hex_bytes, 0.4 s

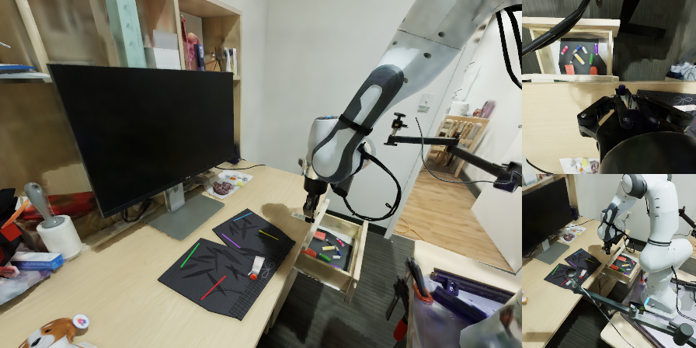R 195 450 574, 2 100 0, -48 1 -88, 18. Camera 526, 3 45 89, 100 -6 0

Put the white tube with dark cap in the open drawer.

B594389A78077F082AFF0
